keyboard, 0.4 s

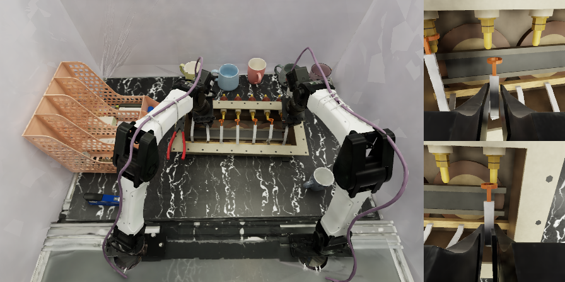R 264 731 505, 0 93 38, 100 1 -3, 9. L -31 742 519, 19 91 36, 98 -19 -4, 9. Camera 847, -2 86 51, 100 2 0

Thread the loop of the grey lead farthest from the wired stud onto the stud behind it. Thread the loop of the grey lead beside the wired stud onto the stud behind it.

R> d1 r2 w10 x9 L> w1 x9
